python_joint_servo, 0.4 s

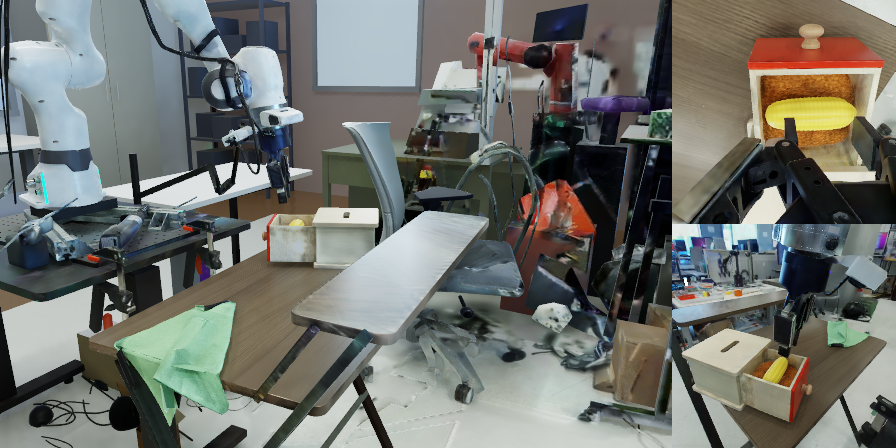R joints 9 21 14 -133 -14 163 5, 505 233 154, 12 7 -99, -51 86 0, 45. Camera 1297 -723 418, -54 80 -26, 83 56 0
arm.servo_j([0.158, 0.370, 0.238, -2.322, -0.251, 2.841, 0.079])
arm.gripper.move(0.045)

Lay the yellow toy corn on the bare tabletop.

arm.servo_j([0.155, 0.433, 0.244, -2.232, -0.248, 2.793, 0.070])
